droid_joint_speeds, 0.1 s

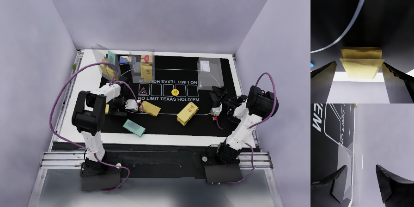R joints -30 120 30 65 -79 -113, 381 -341 70, 65 76 -6, 5 4 100, 57. L joints -20 111 69 -50 -9 77, 330 261 24, 4 17 -98, -100 9 -3, 86. Camera -147 67 933, 48 -6 -88, -8 -100 2

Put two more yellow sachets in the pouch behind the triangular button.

[0.00, 0.00, 0.00, 0.00, 0.00, 0.00, 0.35, 0.00, -0.01, 0.00, 0.01, 0.01, 0.02, 0.00]
